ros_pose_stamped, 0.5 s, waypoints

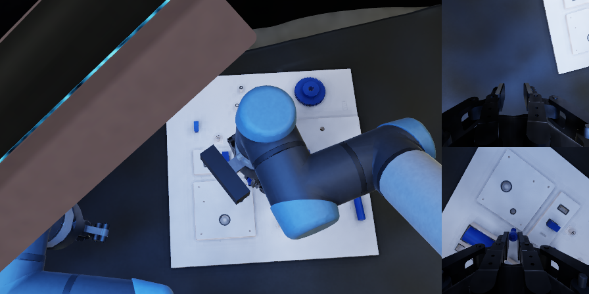R 434 -73 105, 0 0 -100, 94 35 0, 12. L 407 226 198, 9 -4 -100, -46 -89 0, 27. Camera 186 61 1058, 31 -9 -94, -29 -96 0
right_pose: {position: {x: 0.4343, y: -0.0728, z: 0.1050}, orientation: {x: -0.571, y: -0.821, z: 0.000, w: 0.003}}
right_gripper: {position: 0.0115}
left_pose: {position: {x: 0.4069, y: 0.2256, z: 0.1982}, orientation: {x: 0.970, y: -0.236, z: 0.049, w: 0.011}}
left_gripper: {position: 0.0267}

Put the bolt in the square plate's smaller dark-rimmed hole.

right_pose: {position: {x: 0.4252, y: -0.0518, z: 0.0679}, orientation: {x: -0.539, y: -0.842, z: 0.000, w: 0.002}}
right_gripper: {position: 0.0000}
left_pose: {position: {x: 0.4070, y: 0.2257, z: 0.1983}, orientation: {x: 0.971, y: -0.234, z: 0.052, w: 0.011}}
left_gripper: {position: 0.0269}
